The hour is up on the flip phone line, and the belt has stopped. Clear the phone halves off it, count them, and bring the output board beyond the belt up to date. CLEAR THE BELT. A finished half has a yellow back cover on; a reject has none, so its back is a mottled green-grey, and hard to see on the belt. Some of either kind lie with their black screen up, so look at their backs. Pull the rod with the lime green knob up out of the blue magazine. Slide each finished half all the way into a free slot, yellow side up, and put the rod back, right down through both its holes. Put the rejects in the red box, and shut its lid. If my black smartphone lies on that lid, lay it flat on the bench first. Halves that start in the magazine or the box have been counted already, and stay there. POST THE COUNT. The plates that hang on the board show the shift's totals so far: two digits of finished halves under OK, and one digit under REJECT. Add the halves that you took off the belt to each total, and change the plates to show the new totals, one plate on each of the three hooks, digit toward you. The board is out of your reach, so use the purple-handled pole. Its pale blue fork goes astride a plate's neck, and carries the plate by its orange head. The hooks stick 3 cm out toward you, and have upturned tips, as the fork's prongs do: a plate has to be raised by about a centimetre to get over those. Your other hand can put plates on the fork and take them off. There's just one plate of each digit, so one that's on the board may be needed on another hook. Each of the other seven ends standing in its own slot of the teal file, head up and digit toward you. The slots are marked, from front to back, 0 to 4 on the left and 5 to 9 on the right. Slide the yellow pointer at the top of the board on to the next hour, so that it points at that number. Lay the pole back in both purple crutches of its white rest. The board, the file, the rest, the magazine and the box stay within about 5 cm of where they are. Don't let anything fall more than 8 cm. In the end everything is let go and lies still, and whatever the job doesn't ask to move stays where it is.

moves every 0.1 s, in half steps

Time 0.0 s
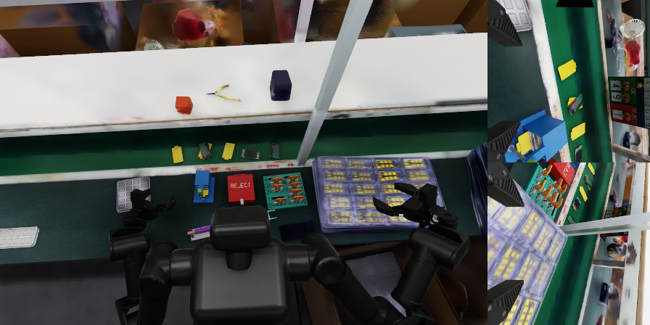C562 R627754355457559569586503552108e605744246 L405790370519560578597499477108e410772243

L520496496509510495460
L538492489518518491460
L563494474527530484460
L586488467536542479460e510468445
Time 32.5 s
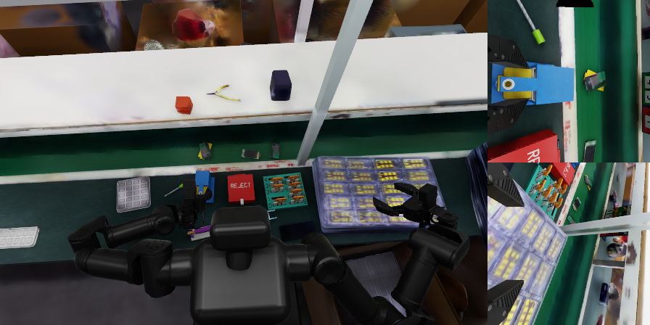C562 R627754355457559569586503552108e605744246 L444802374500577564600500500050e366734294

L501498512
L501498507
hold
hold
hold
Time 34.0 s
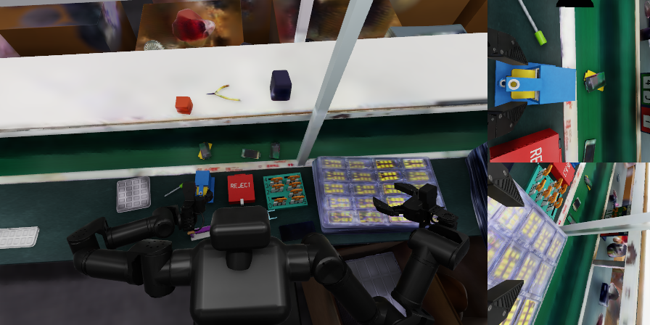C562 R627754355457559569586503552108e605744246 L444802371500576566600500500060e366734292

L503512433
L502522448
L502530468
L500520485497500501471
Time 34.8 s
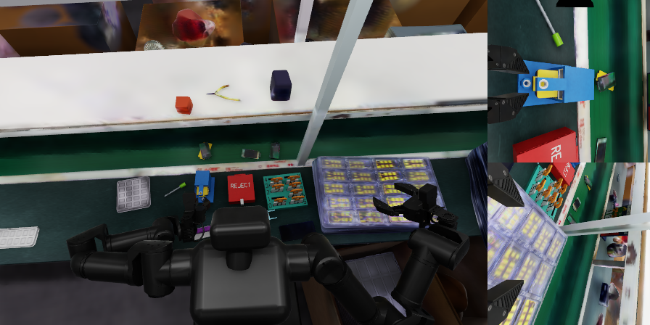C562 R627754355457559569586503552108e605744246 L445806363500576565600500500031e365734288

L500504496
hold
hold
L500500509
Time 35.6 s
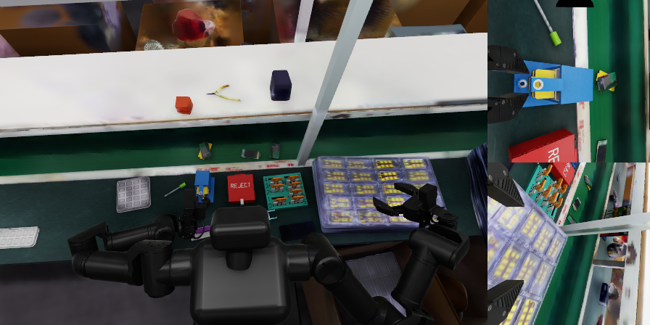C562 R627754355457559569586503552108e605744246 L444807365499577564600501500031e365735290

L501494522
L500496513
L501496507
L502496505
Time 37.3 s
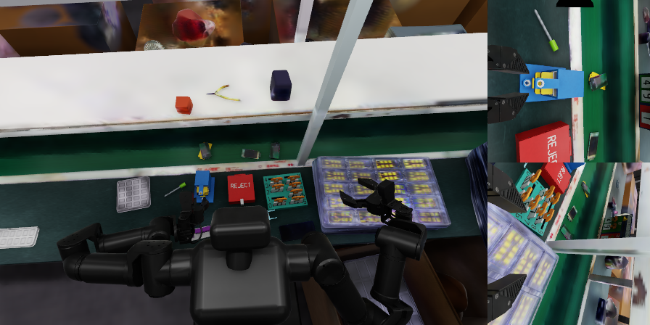C562 R597765365454556569584502554095e596754246 L445793359500576565600500500031e363727286

R371540539505494503500 L500496496
R372540537505492504500 L498502495
R371542539503492504500 L498504495
R374540547501494503500 L500504496
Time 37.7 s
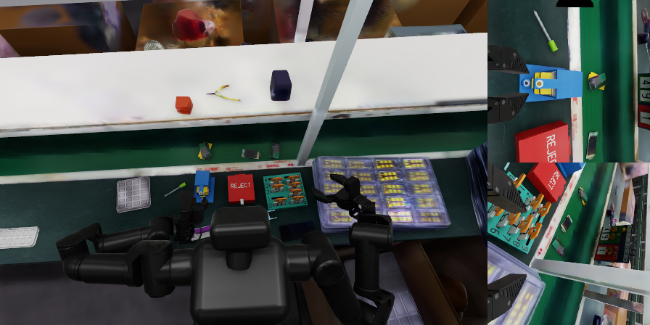C562 R573773374452554569582501557095e591761250 L445793359500576565600500500031e362727286

R374538552501492503500 L500504496
R378532562500492500500 L500504496
R382532568498492499500 L500502496
R385528576499492497500 L500502496
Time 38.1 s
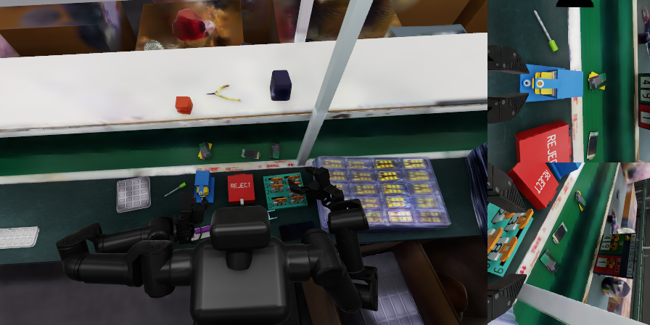C562 R550781387450555567581501559095e590767265 L445793358500576565600500500031e362727286

R388530578497492496500
R388528580499492497500
R389528581499494497500
R388530580496494498500
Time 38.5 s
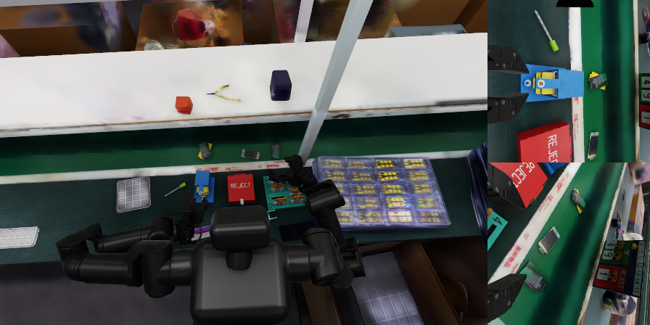C562 R528789403450558564579500562095e584772287 L445793358500576565600500500031e362727286

R388526580496494498500
R391526582498494499500
R391528582499494497500
R402542582494494493500
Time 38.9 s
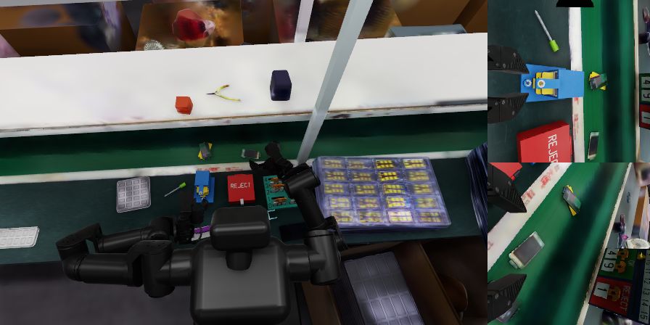C562 R507796420449561560577500564095e572773307 L445793358500576565600500500031e362727286

R409552581489494490500
R448560568486498487500
R476564555483500485500e469458580
R493550539486500487500e487464560
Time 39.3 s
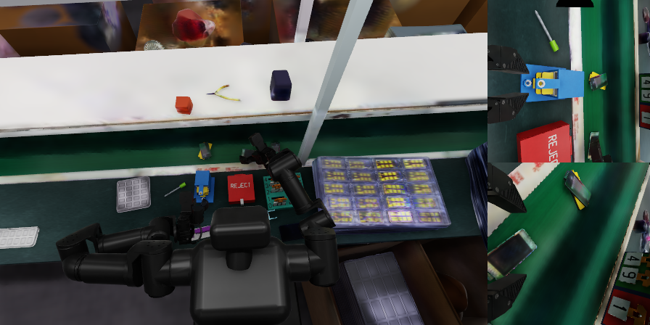C562 R498810432454572552576501565095e563767324 L445793358500576565600500500031e362727286

R498528528493500490500
R499512513
R498504504
hold
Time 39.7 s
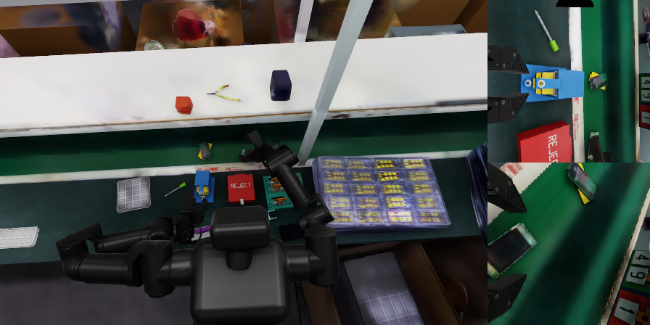C562 R498812434456574551576500565095e562764328 L445793358500576565600500500031e362727286

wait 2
Re525484514
Re546470524
R511500505e554460530
R509500504e554454532
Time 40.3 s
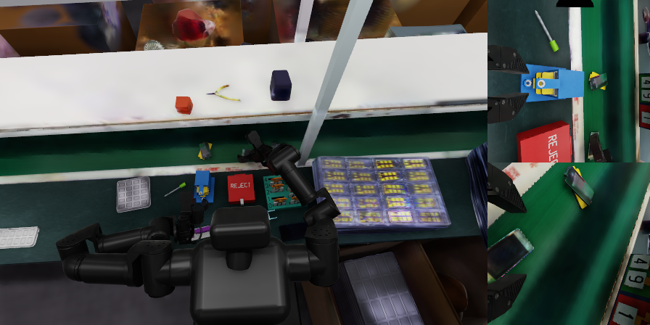C562 R495812433453573549575503567095e569759332 L445793358500576565600500500031e362727286

R518502508e557446533
R531504514503504493500e558436536
R535506514501506494500e557430538
R531508510500508496500e553424538
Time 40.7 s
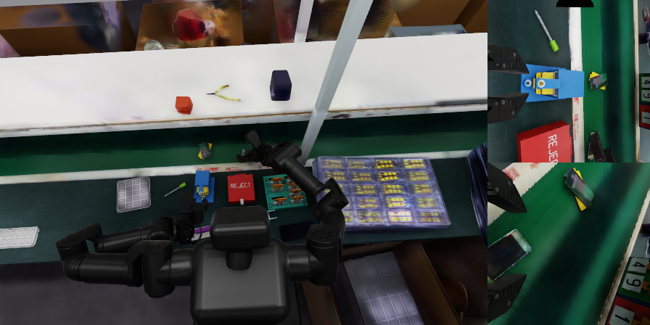C562 R495811434454573550573500568095e575752336 L445793358500576565600500500031e362727286

R526508506499508497500e551414542
R527508504498506499500e548400544
R539510507496510498500e544390547
R551514513495514496500e540382547
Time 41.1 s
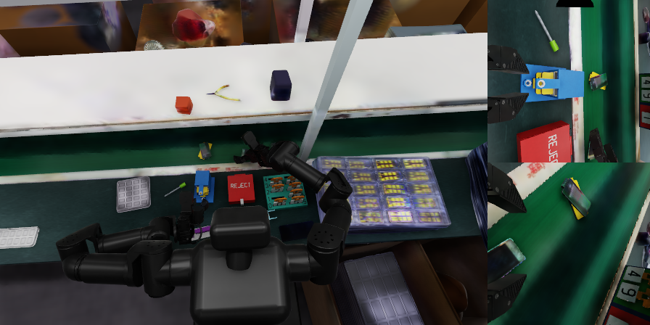C562 R490810432451572549571500571095e579743341 L445793358500576565600500500031e362727286

R563516516495516496500e531376548
R574518521495520496500e524370547
R588518528496522494500e515366544
R598518535496526494500e511374538
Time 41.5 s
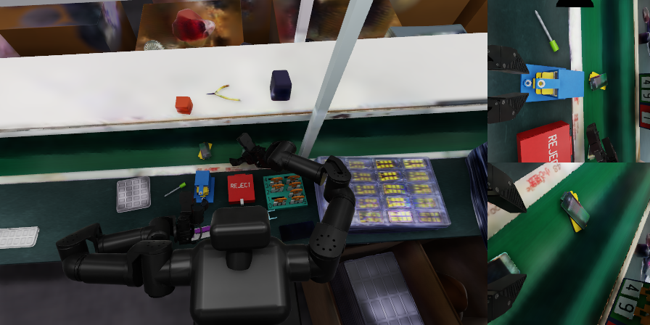C562 R484810428447572545566501575095e579731348 L445793358500576565600500500031e362727286

R610518543496530494500e512398526
R614516549499530493500e515420516
R617512552499532493500
R611510552498532495500
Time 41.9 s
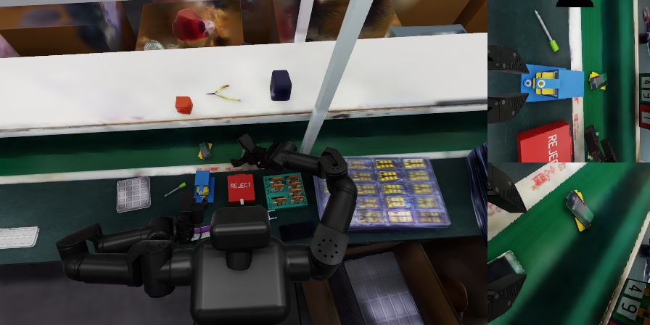C562 R486811428449573545566500575095e578722351 L445793358500576565600500500031e362727286

R597508548497532496500
R596510545496530498500
R595508547496530498500
R597508548497532496500
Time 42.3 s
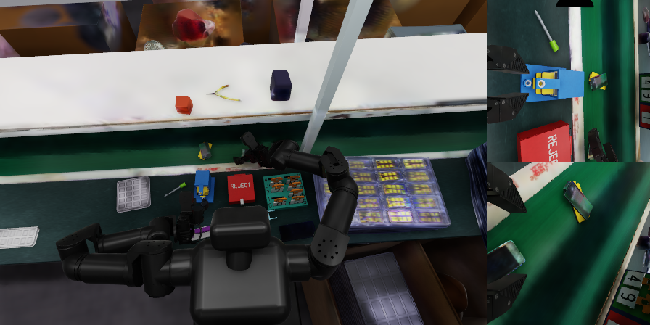C562 R491811433452573549570498571095e579721351 L445793358500576565600500500031e362727286

R570514524495524497500
R540514505493514501500
R523508502495508502500
R514504502497506501500
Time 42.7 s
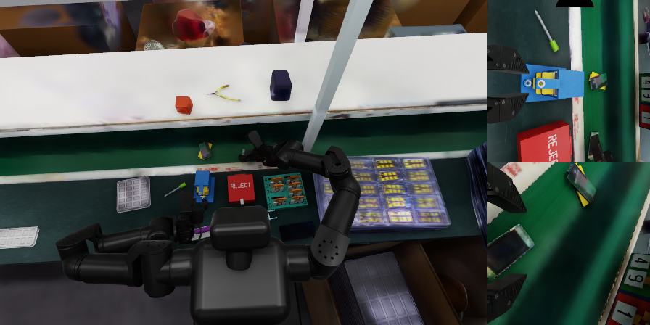C562 R497812434455574550574499567095e580719351 L445793358500576565600500500031e362727286

R506502501
R504502500
hold
hold
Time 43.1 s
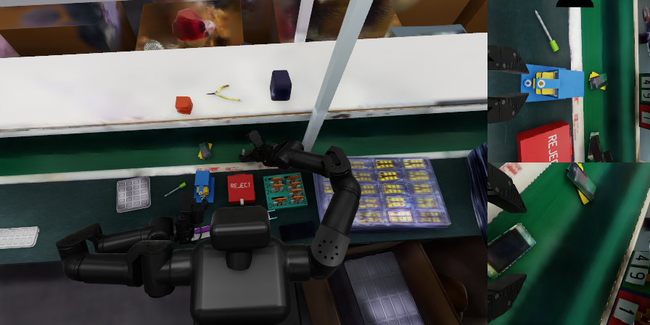C562 R498812434456574550575500566095e580719351 L445793358500576565600500500031e362727286

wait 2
R503514508497500496500
R503530517493500492500
R500532515494500495500
R498530510
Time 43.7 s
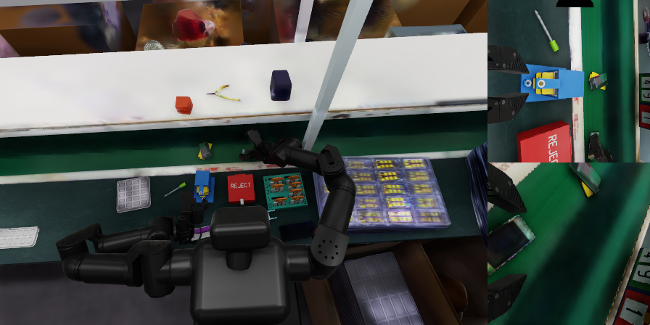C562 R499817438459577549576500565095e575720352 L445793358500576565600500500031e362727286

R504522515
R503512521
R503502530
R504504529
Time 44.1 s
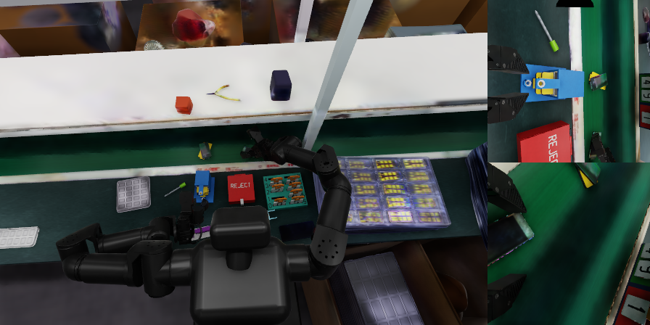C562 R500818443458577548576500565095e572722353 L445793358500576565600500500031e362727286

R504504529
R505506527
R504506529
R504506529
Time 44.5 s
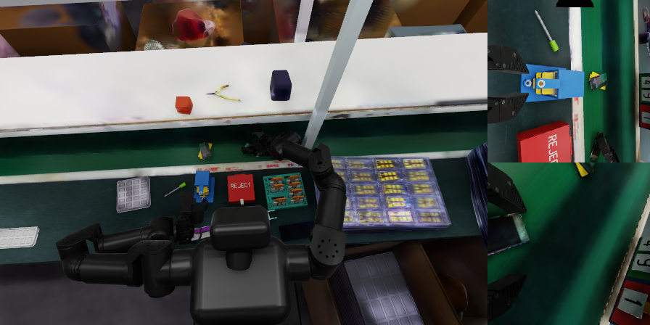C562 R501818449458577548576500565095e567723354 L445793358500576565600500500031e362727286

R504504524
R502504519
R500506509
R498506499
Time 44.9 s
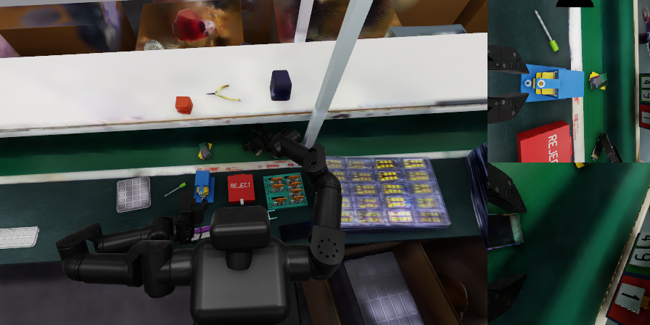C562 R502818453459577549576500565095e563724355 L445793358500576565600500500031e362727286

R497506496
R497504496
R497504496
R495504496
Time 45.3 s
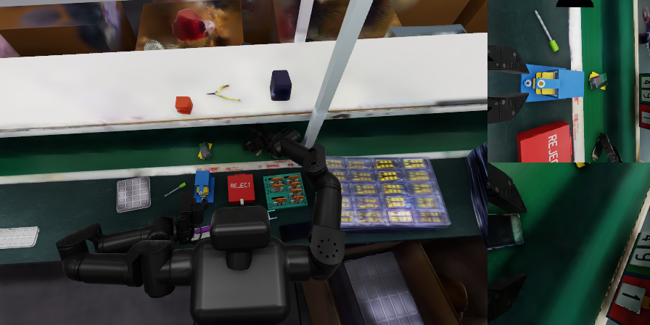C562 R502818453459577548576500565095e563724355 L445793358500576565600500500031e362727286

R495504496
hold
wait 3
R507500510500506500500
R514500522500512500500
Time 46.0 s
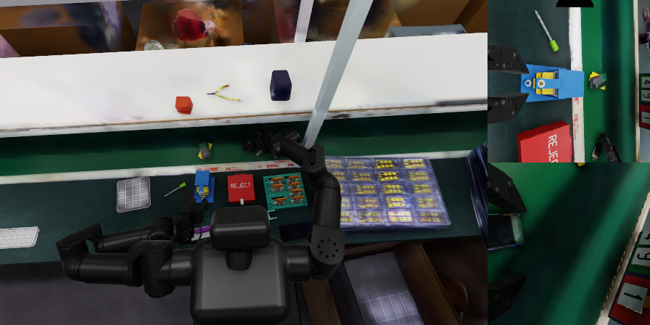C562 R503819454460577549577500563095e562724355 L445793358500576565600500500031e362727286

R514498526500514500500
R515498525500514500500
R508498515500508500500
R502500505
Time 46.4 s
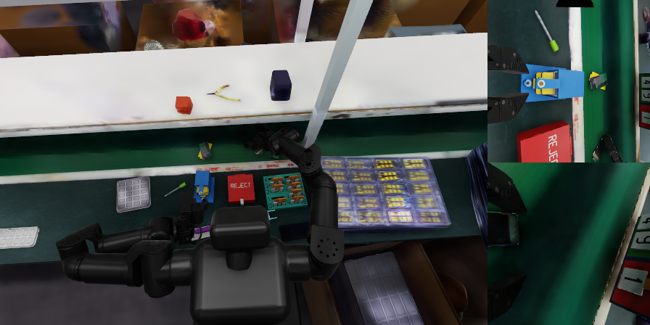C562 R505819458464578552582500558095e559725355 L445793358500576565600500500031e362727286

hold
hold
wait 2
R501494489500498500493
R499492478500494500493
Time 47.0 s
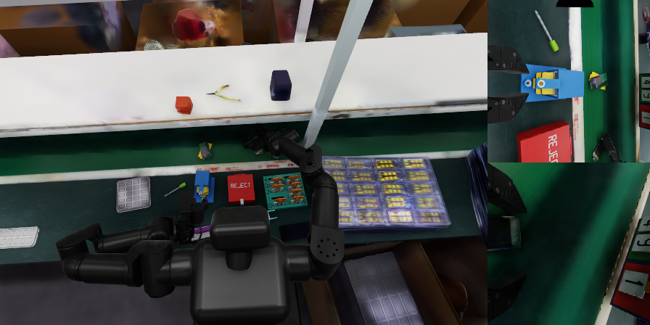C562 R504819456463578551581500559092e560725355 L445793358500576565600500500031e362727286

R502488472500492500494
R505486471501492498500
R505486476501492498500
R503488479500494500500
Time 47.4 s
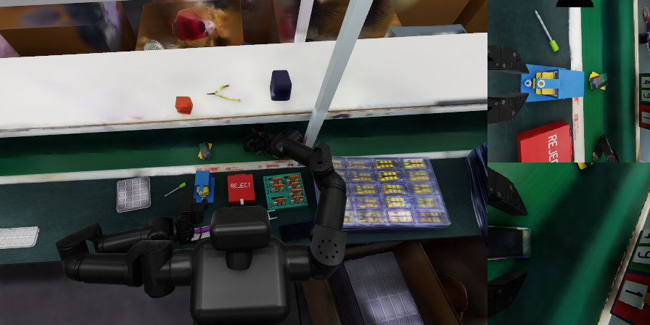C562 R504817450460578548577500563088e567722354 L445793358500576565600500500031e362727286

R504494491
R504496500
R503498504501500498460
R503498504501500498460
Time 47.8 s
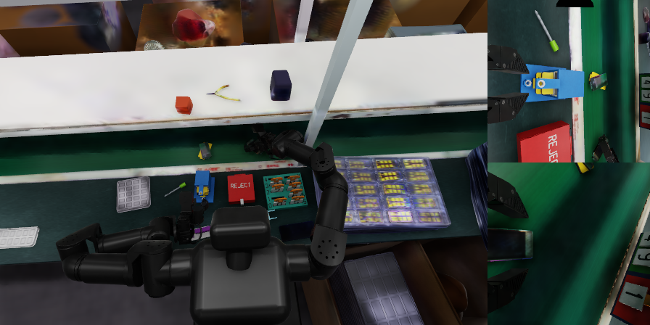C562 R504816449460578548577500564072e569721354 L445793358500576565600500500031e362727286

R504498502500500500460
R504496502502500501467
R503500499500500500480
R503502499500500500482
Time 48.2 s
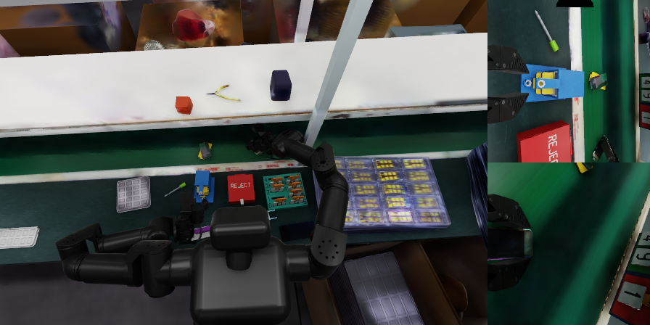C562 R504816449460578548577500564049e569721354 L445793358500576565600500500031e362727286

R502502501500500500482
R500502500500500500482
hold
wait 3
R498480490505500504490 L510490511500500485540
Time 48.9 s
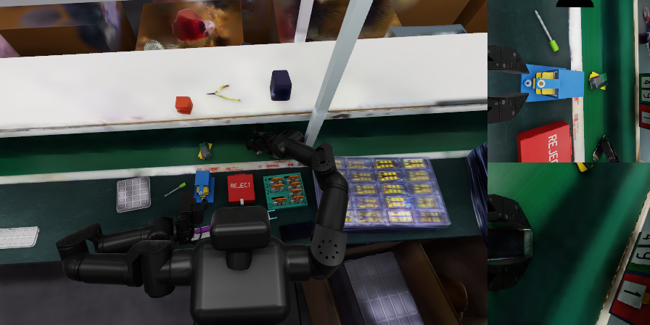C562 R504816449460577549577500564049e571721353 L445793358502576564600498500036e362726286

R495460482510502507490 L518480522500500471540
R494422471518510513490 L524462538502498453534
R487394456524518520490 L534450551505496438517
R479396431513520535490 L531446556504494435507
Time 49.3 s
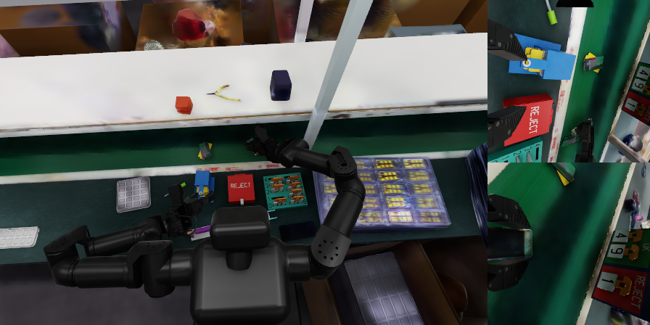C562 R503801441457566562583501556049e586718348 L453785365531570565591459501074e360718281

R476406418500518547490 L535446556503496433500
R481428418485514555490 L535444558505496434500
R482444421476510561490 L533444557505496434500
R487452430474508561490 L535444556504496431500
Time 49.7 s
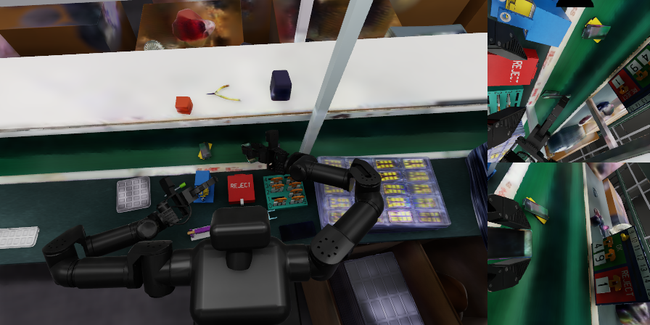C562 R498787424439552560579541545049e601720337 L462773376560544567558419502075e360719282

R486454431475508559490 L535446556504496431500
R485452447475508559490 L536448555504496435500
R483454457474508561490 L535452554503496437500
R484452477475508559490 L540470552502498459500
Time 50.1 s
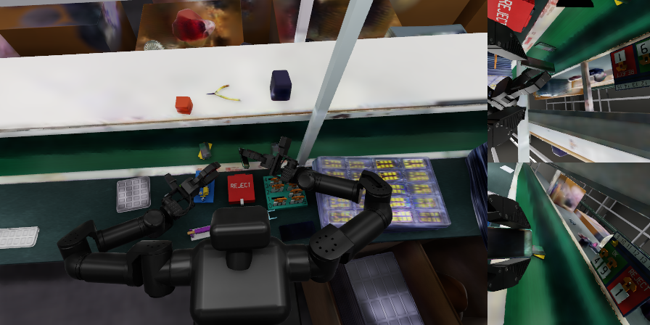C562 R494778414424534555557575532049e608723329 L469763385572514569518402501075e363728288

R482454487475508559490 L544488552501500478500e532574535
R483452503475508559490 L540492543502500490500e529562527
R481454509474508561490 L526502534
R481456513477508553490 L513498519
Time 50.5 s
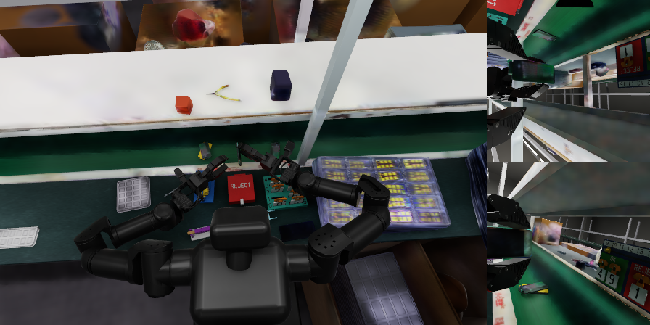C562 R489767413417506556514598510049e607728328 L478762394573507568509400501075e369740294

R482464509478506547490 L502494510
R488472507486504535490 L497496505
R492480507492502523490 L498498504
R496488505495502511490
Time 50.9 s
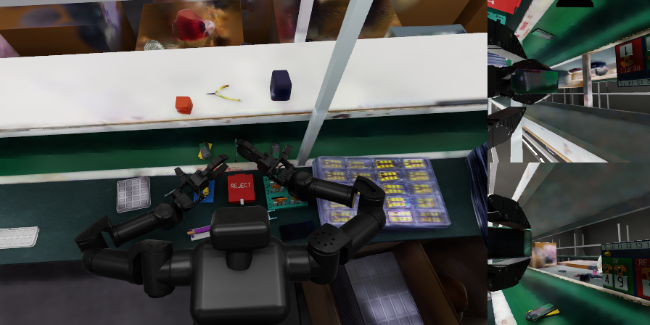C562 R487763414419494558492600500049e605732328 L478762394572507569509400501075e369740295

R498492504
R499494502
R499494502
R499496502
R499496502
R501496503
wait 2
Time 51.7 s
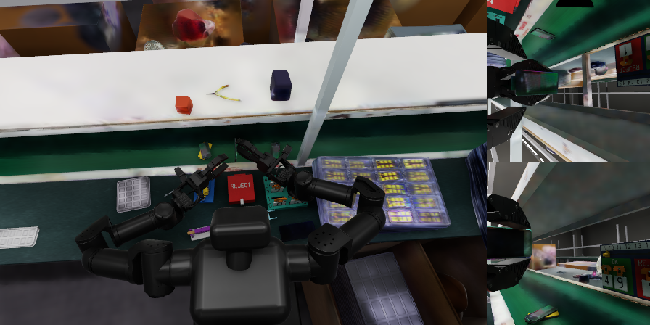C562 R487762414419493558491600499049e605732328 L478762395572507569509400500075e369740295

hold
hold
R511496496509496486490 L501510487506506511460
R522494490516492475490 L505522476513512524460
R541488488528488460490 L504544458521518541460
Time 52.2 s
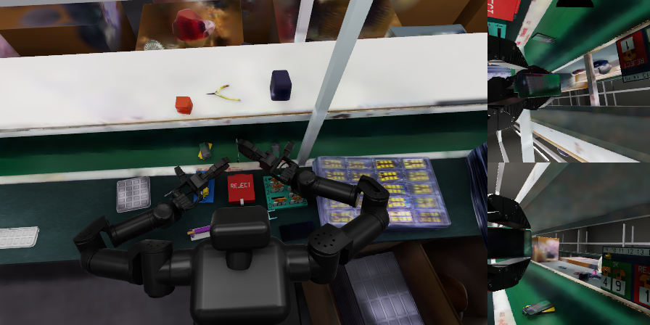C562 R489762413417498555500600505049e607730327 L478763392575509566517402494048e368739294

R549488481534486447490 L507556443526524552460
R556482484537486444490 L506562439527526555463
R555480482537484444490 L506562439529526556475
R556480484535486444490 L507560437529528556491
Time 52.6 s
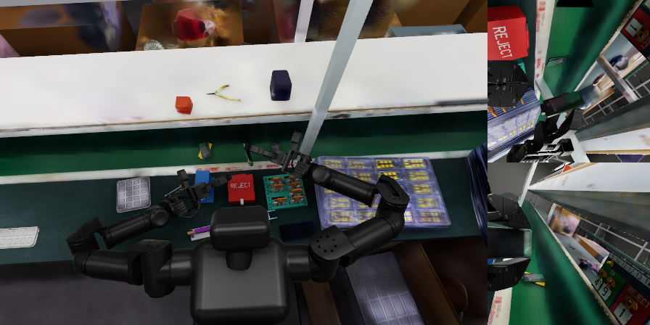C562 R500760408415523547542584535049e615718320 L480776378579530554554424463000e365734292

R554478483537486444490 L510556436529528556500
R552476483537484444490 L509556438529528556500
R554476483538484443490 L511554434529528556500
R553474485540484443490 L508552435531528556500
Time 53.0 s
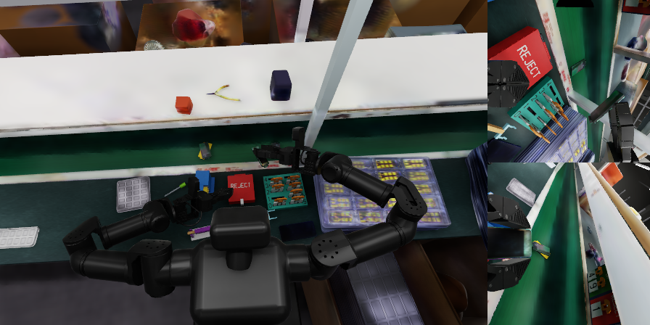C562 R510758404422544546563553557049e620710314 L482787367573549548568459439000e365731292

R554474483537484444490 L511552434530528554500
R549478485534486450490 L513552444525524545500e510526507
R544478487532488455490 L518552453521520536500e515536509
R530484488522492468490 L515558476510510520500
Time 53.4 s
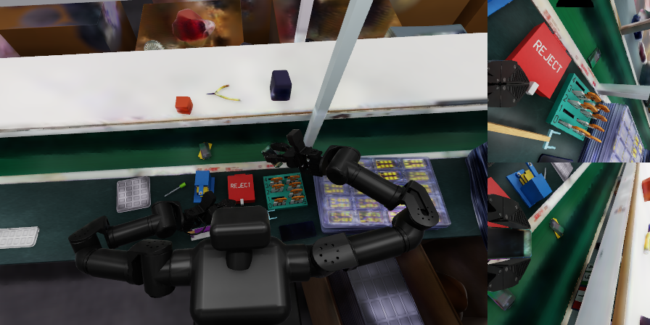C562 R521755401438560551568508573049e622706309 L484800357561563549563499423000e367736294

R519486493515494478490 L518564491501506507500
R510494498507496490490 L510562498
R502496501 L508550497
L504528497
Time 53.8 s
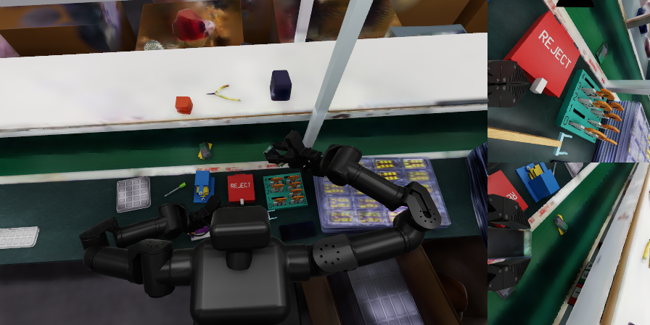C562 R522754400441561552566500575049e622705309 L486810357560564548562501422000e370742296

L501512494
L501502494
L503502495
L503502495
L501502494
L500502496
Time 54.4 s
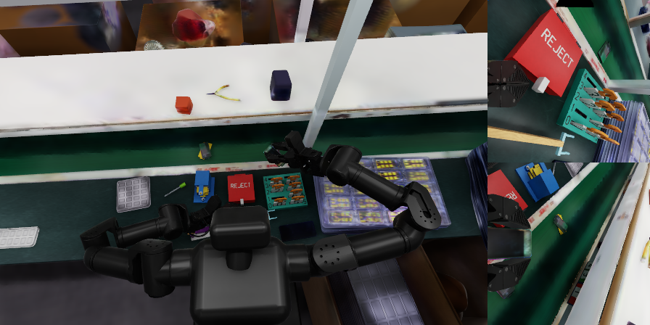C562 R523754400441561553567500575049e622705309 L486811357560564548562500422000e370743296

hold
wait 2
L511510505
L521520512
L522524515
